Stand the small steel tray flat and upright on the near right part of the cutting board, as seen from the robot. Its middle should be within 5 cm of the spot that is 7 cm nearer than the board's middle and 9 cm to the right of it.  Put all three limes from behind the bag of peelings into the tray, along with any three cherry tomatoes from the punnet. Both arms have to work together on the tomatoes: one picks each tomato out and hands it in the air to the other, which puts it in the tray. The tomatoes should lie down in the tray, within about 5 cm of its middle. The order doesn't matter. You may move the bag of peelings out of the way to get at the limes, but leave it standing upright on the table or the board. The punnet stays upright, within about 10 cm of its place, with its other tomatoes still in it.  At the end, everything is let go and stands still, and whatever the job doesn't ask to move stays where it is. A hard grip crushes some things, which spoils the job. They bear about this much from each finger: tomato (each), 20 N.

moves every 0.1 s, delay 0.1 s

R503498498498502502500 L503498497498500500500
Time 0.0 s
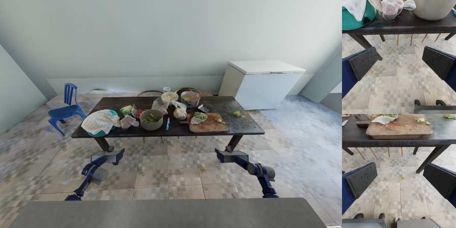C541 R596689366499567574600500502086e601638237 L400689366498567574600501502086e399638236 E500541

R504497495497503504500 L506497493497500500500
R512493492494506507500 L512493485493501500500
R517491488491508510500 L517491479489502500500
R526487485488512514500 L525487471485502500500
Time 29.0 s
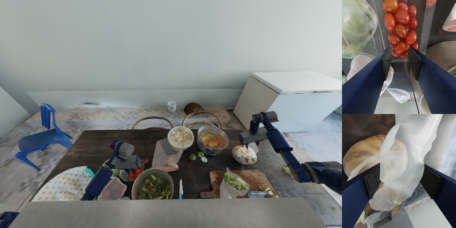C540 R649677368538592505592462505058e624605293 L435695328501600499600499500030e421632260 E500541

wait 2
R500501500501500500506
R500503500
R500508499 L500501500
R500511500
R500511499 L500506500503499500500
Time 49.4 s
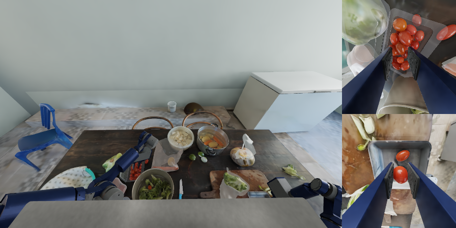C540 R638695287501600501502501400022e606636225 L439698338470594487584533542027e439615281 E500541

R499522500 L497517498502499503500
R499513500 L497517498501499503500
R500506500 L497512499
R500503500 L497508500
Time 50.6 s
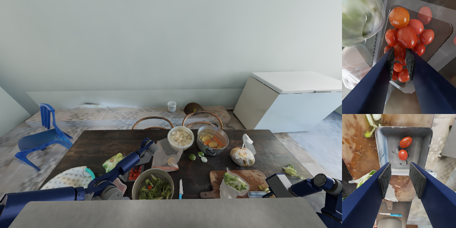C540 R629685290493600503505503400037e606636230 L436706337465593489582536545018e439615281 E500541

R445475532507496516500 L503483501
R443477534507496516500 L505472501500501499500
R442479534507496517500 L511463503503503494500
R442480534507496517500 L517457505505505489500
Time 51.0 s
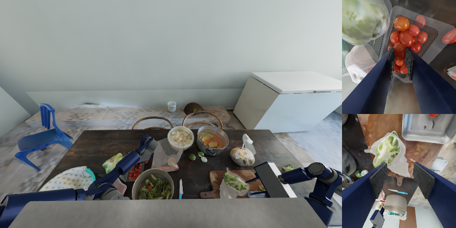C540 R603673305467594512509515402046e599637243 L439696338468594491584532544017e440617278 E500541

R441484534506496517500 L525461507508509481500
R441487535506495517500 L532466510512512474500
R441489536507495516500 L537472510513514471500
R440491536507496516500 L541476510514515469500
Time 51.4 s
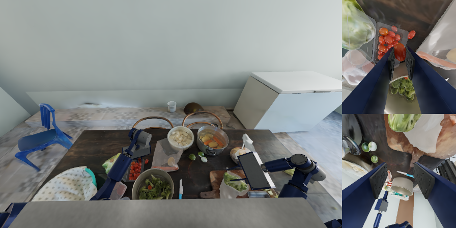C540 R578668319444581516510526404046e588636253 L452680343503599510595494529017e440623267 E500541

R440492536507496517500 L549480508514514469500
R440491536507496517500 L555484505513513470500
R441492535506496516500 L562489501512513472500
R441492535506496516500 L566492499512513473500
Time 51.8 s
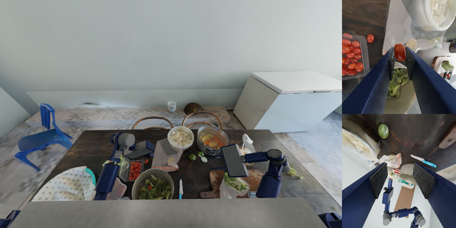C540 R553665333425564519508537407046e577633259 L475673346548584525586450503017e439627259 E500541

R448496529505497513500 L569493497512513473500
R455499523504498510500 L569493497511513473500
R468503514502499506500 L567493497511512473500
R479504508501499503500 L566492498511512474500
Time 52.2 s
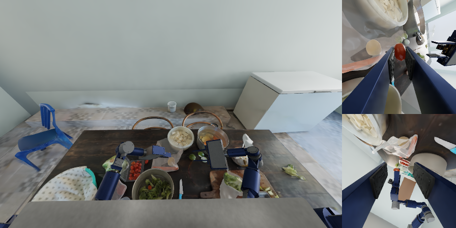C540 R534664343416550520505543410046e570630263 L505670345581553524558422476017e438628256 E500541

R490503504 L555493499509510478500
R497501502 L543493501507508482500
L526496501504504489500
L513496502502502495500
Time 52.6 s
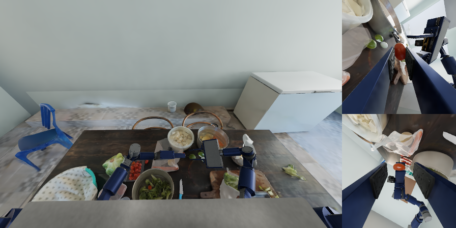C540 R532665344415549520505544410046e569629264 L523668345594529518534414461017e437627262 E500541

L505499500
L502499500
L500500500
hold
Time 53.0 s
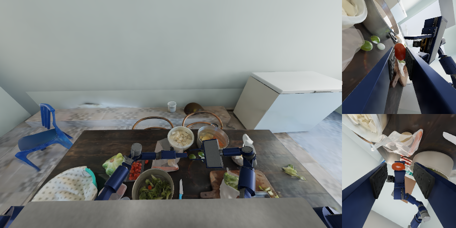C540 R532665344415549520505544410046e569629264 L525668345595526517531414460017e437626265 E500541

R498501500500500500495
R496502501500500500495
R491504502500500500495
R487505503
R486506504
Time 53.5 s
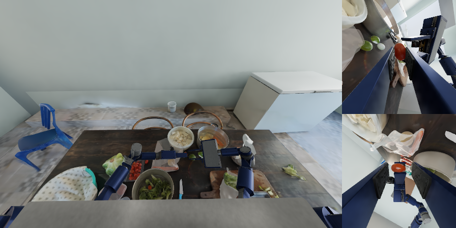C540 R529667345415549520505544410041e568629264 L525668345595526517531414460017e437626265 E500541

R486506504
R490504503
R494502502
R497501501499500500495
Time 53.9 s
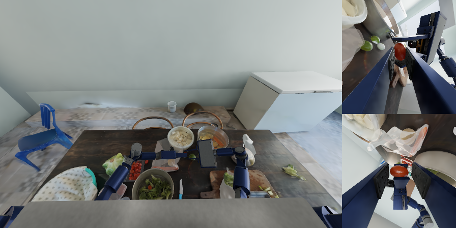C540 R524669346415549520505544410040e566628264 L525668345595526517531414460017e437626265 E500541

R499500500499500500495
R500500500500500500492
R500500500500500500492
R500500500500501500492
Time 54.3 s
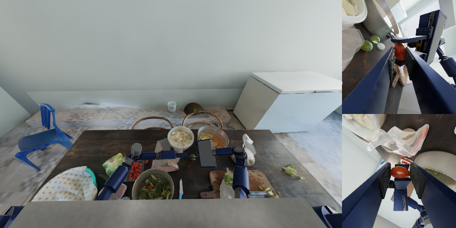C540 R524669346415550519505544410031e565628264 L525668345595526517531414460017e437626265 E500541

R500500500500501500494
hold
hold
hold
R500499500500500500506 L499499500500500500516
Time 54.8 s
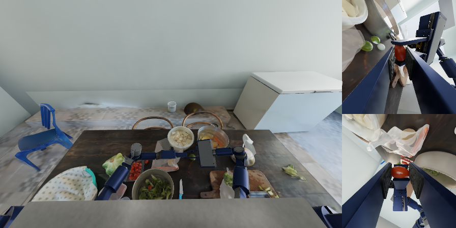C540 R524669346416550520505544410029e565628264 L525668345595526518531414460017e437626264 E500541

L498499499500500500516
R504498499 L486496497499500501506
R508497498 L474494496
R520496491499500497500 L457493492498499507500
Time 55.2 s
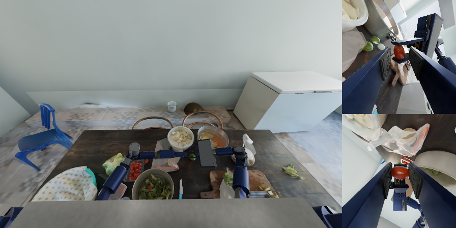C540 R524668346415549520505544410028e566628264 L521666345595526517531414459033e435627262 E500541

R532495485498501494500 L444491489496498513500
R545499475496503490500 L437493487495497519500
R553503468495503487500 L434493487493496523500
R557508464494503484500 L434493487493496525500
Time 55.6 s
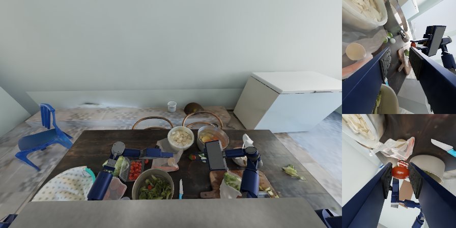C540 R542667337423561520507539408028e571631259 L494662340584551518554422469033e429631256 E500541

R558510463493504483500 L434493488493496526500
R558511462493505482500 L445494490494497522500
R558510462493504482500 L457495493496498517500e483499514
R558510461493504483500 L475497496497499510500e487500509
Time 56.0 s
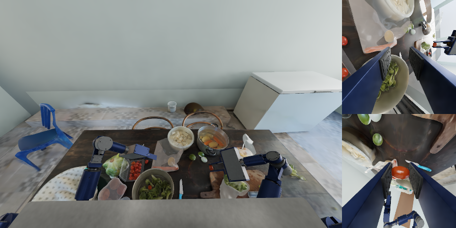C540 R567671322443580517510527404028e580635251 L471660334563577515578441479033e424632258 E500541

R558510462493504483500 L487498499499499505500
R559509462493504482500 L495499499
R560507463493504482500
R560507464493504483500
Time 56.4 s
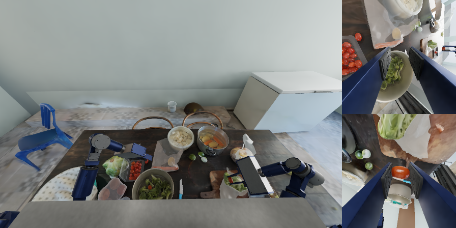C540 R592675306466593512509516402028e591637243 L468659334559579515580444479033e421632260 E500541

R560506465493505483500
R560506465493504483500
R560506466493504484500
R552507471495503487500
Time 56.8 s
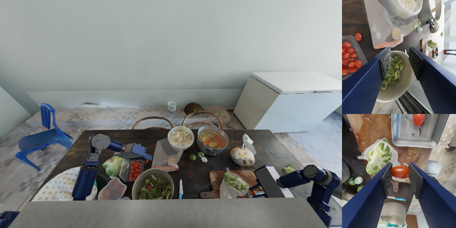C540 R614677294487599505505505400028e600637235 L468659334559579515580444480033e421632260 E500541

R545507476496502490500
R530506484497501495500
R518504490499501498500
R507502495
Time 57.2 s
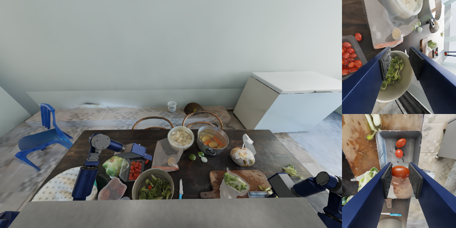C540 R631680286500600500503500400028e607636229 L468659334559579515580444480033e421632260 E500541

R502500498
hold
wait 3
R499506501
R498512501
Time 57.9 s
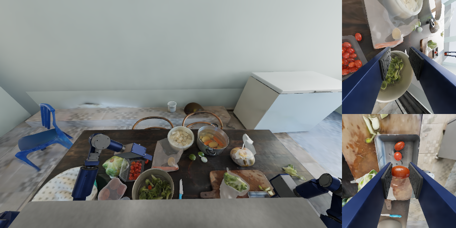C540 R632680285500600500502500400028e607636227 L468659334559579515580444480033e421632260 E500541

R496523502
R494533502
R493539502
R493541502500499500500
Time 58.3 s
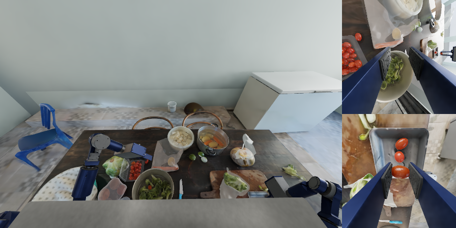C540 R631693286501600501502501400028e603636224 L468659334559579515580444480033e421632260 E500541

R495532501
R497524500
R499515500
R499508499
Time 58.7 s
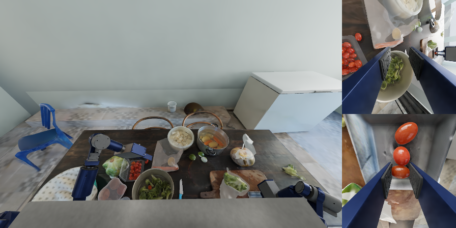C540 R629704287501600501503501400028e599636222 L468659334559579515580444480033e421632260 E500541

R500503500
R500502500
R500496500500500500514
R500491500500500500511
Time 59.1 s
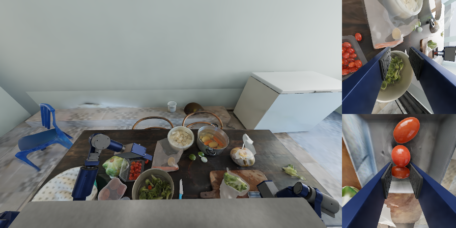C540 R629705287501600501503501400032e599636222 L468659334559579515580444480033e421632260 E500541

R499477501
R497465502
R489459511501502499500
R481457520501503499500
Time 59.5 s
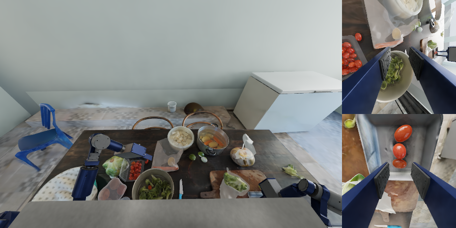C540 R627694287501600500503500400039e600636225 L468659334559579515580444480033e421632260 E500541

R469465531502505500519
R459473539503506500519
R453478544503506500507
R452481545503507499500
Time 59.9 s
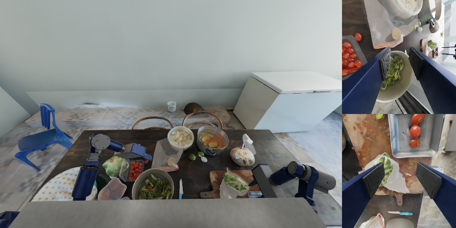C540 R613681300501600503495503400058e595637238 L468659334559579515580444480033e421632260 E500541

R450486545504507499500
R449490545504507500500
R447495545503507500500
R446499544503507499500e457485526
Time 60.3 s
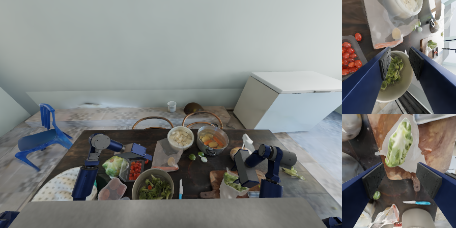C540 R592676318503600507483508402058e581635252 L468659334559579515580444480033e421632260 E500541

R446501543503506499500e457483523
R445501544503506500500
R445501544503507500500
R446501543503507500500
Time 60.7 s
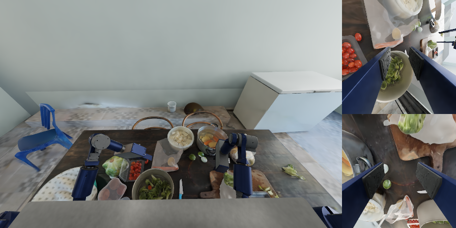C540 R569677336505599511473512405058e565627263 L468659334559579515580444480033e421632260 E500541

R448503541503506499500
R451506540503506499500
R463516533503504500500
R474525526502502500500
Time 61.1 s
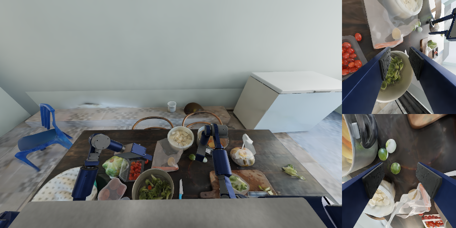C540 R548680353507599515464516408058e555618272 L468659334559579515580444480033e421632260 E500541

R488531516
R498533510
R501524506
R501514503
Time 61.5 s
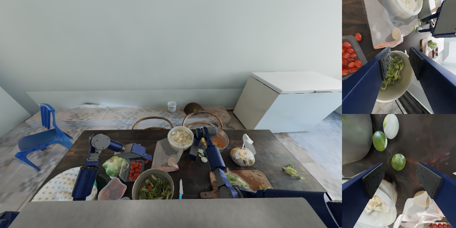C540 R543693359508599515463517409058e555615277 L468659334559579515580444480033e421632260 E500541

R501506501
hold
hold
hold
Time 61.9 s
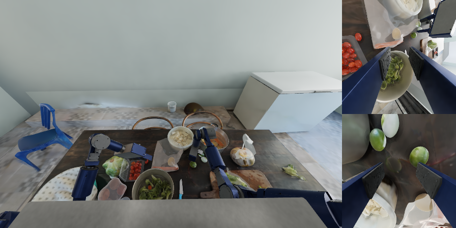C540 R543695359507598516463517409058e555615278 L468659334559579515580444480033e421632260 E500541

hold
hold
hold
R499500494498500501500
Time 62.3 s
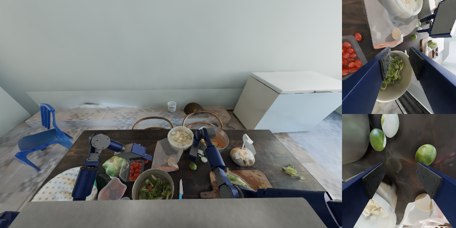C540 R543695359507598516463517409058e555615278 L468659334559579515580444480033e421632260 E500541

R499500489496500502500
R498503479494499503500
R498506471491499504500
R498514472491499504500
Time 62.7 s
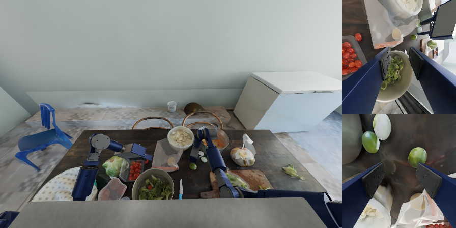C540 R543696352503600507463508407058e556616277 L468659334559579515580444480033e421632260 E500541

R499520478493499503500
R500525487496499501500
R499527496
R500522499
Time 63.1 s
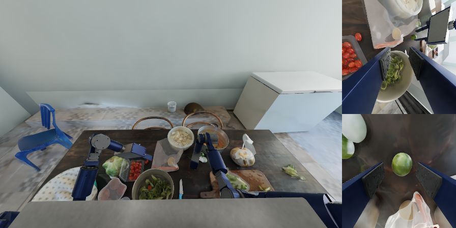C540 R543705346501600500465501407058e557617276 L468659334559579515580444480033e421632260 E500541

R501516500
R501509500
R500504500
R500496500500500500476
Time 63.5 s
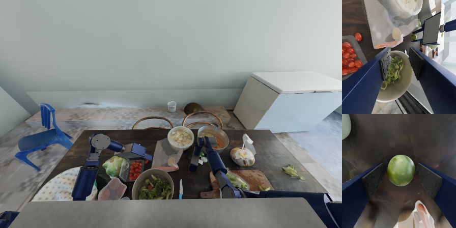C540 R543711345501600500465500406058e558618277 L468659334559579515580444480033e421632260 E500541

R500491500500500500476
R500476500500500500490
R500463500500500500491
R502450499500499500491
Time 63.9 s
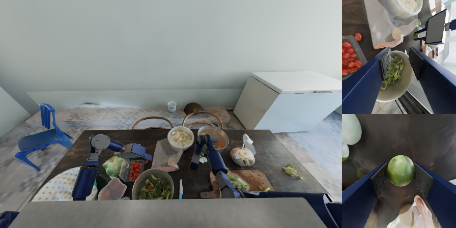C540 R543704346501600500463500407044e557618276 L468659334559579515580444480033e421632260 E500541

R504442497500498500490
R516451490499491500490
R528462484498485500490
R544478477497479499490
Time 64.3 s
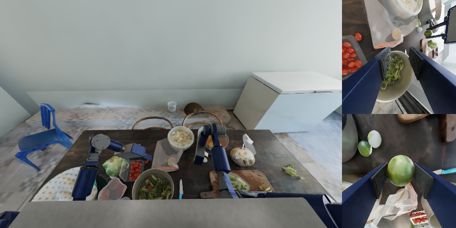C540 R550680342501600499476499403044e558619274 L468659334559579515580444480033e421632260 E500541

R554489472497474498490
R560494468497472498490e539523485
R561495468497471498490e543521484
R562495468497472498490
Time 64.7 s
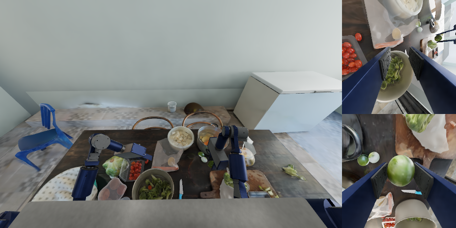C540 R570677332504600496514496401044e571627270 L468659334559579515580444480033e421632260 E500541

R562495467497471498490
R562498467497471498490
R562501467496471498490
R562505468496471498490
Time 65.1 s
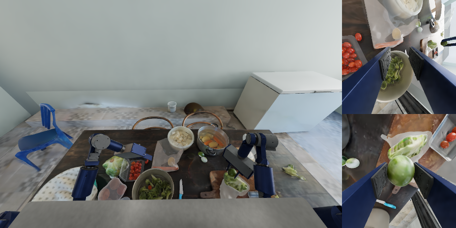C540 R599675317509599494559490420044e597633260 L468659334559579515580444480033e421632260 E500541

R562508468497471498490
R560509468497471497490
R558509469497472497490
R547507475497478498490
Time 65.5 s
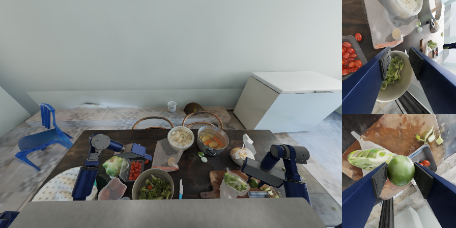C540 R624679304515599495587484454044e618632246 L468659334559579515580444480033e421632260 E500541

R536505480498483499490
R521503488499490500490
R510502494499496499490
R503500499
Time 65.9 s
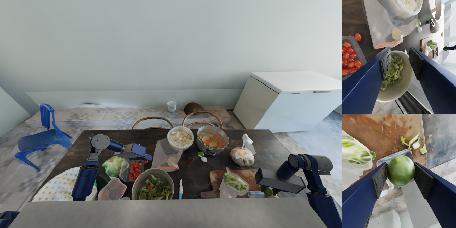C540 R635681299517598495593483468044e628629237 L468659334559579515580444480033e421632260 E500541

hold
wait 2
R503505498
R506509496
R511519494
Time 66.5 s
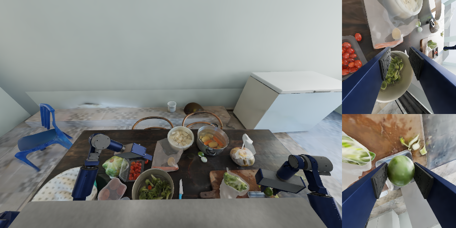C540 R636682299517598495594482469044e628629235 L468659334559579515580444480033e421632260 E500541

R514528493
R512532493
R510532494
R505526496
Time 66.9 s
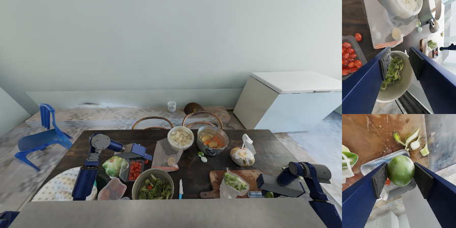C540 R641693297517598496593482469044e628629231 L468659334559579515580444480033e421632260 E500541

R501519498
R500512500
R500507500
R500503500
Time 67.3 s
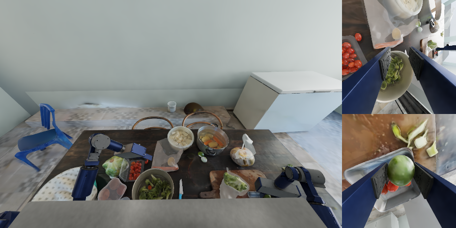C540 R642700296517598495593482469044e626629229 L468659334559579515580444480033e421632260 E500541

hold
R500496500500500501514
R500491500500500501509
R498478501
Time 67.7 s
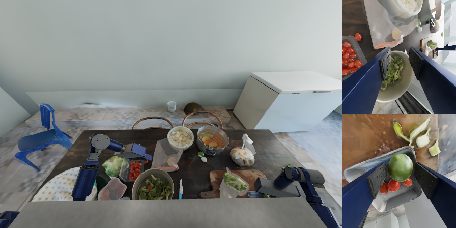C540 R642700296517599495594483469053e627629229 L468659334559579515580444480033e421632260 E500541

R497465503
R489460511505499499500
R480459519509499499500
R467468530513498499507
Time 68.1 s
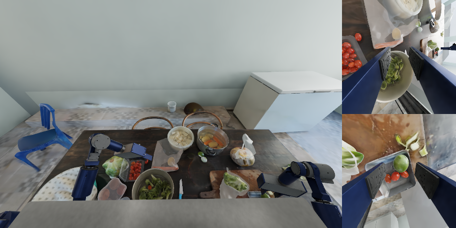C540 R638686299517598499594483470053e628629231 L468659334559579515580444480033e421632260 E500541

R458477539516497498507
R450486540518496498500
R447491539519497498500
R442499533519497498500
